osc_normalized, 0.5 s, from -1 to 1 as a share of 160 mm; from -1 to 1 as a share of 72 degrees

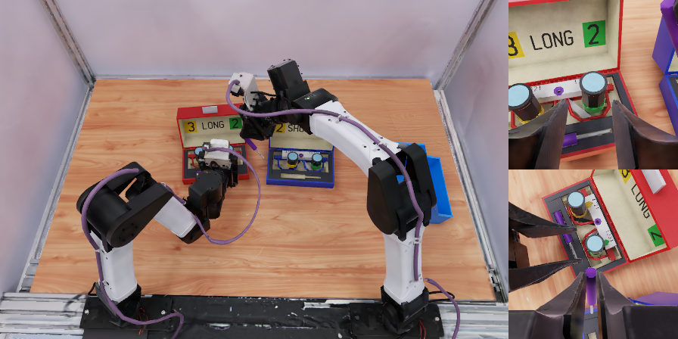R 404 44 176, 22 79 -57, 96 -29 -3, 11. L 384 100 83, 99 -11 -11, -11 -99 -1, 42. Camera -184 -10 942, 53 3 -85, 3 -100 -2

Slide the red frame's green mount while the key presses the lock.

[0.096, 0.310, -0.062, 0.296, -0.078, 0.166, 0.99, -0.001, -0.001, 0.000, 0.000, 0.000, 0.000, 0.09]
